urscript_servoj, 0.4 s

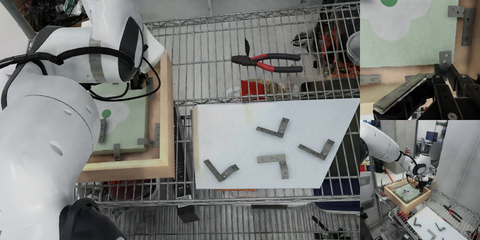R joints 4 66 -2 -57 5 129 85, 807 47 81, 11 7 -99, 99 9 12, 15. Camera 295 -207 866, 44 17 -88, 6 -98 -16
servoj([0.0642, 1.1462, -0.0323, -0.9977, 0.0957, 2.2543, 1.4767])
rq_move(211)

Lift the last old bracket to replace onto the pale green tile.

servoj([0.2941, 1.0284, -0.1921, -1.2243, -0.0386, 2.3353, 1.7274])
rq_move(255)
